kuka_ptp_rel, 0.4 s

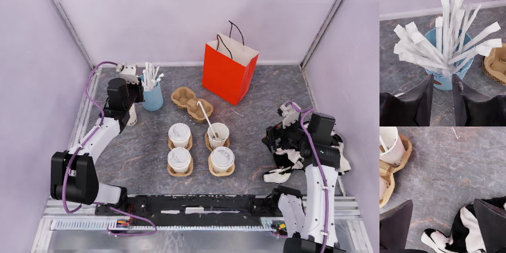R joints -15 43 48 -49 -36 -30, 220 -274 202, 71 41 -57, 51 -86 1, 85. L joints -8 80 52 10 -1 1, 435 243 210, 94 -13 -31, -14 -99 -1, 24. Camera -172 4 953, 49 3 -87, 1 -100 -3

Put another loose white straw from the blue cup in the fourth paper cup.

R: GRIP(85.8)
L: PTP_REL {A1 -0.42, A2 0.97, A3 2.23, A4 -1.05, A5 -0.75, A6 0.77}
L: GRIP(24.3)
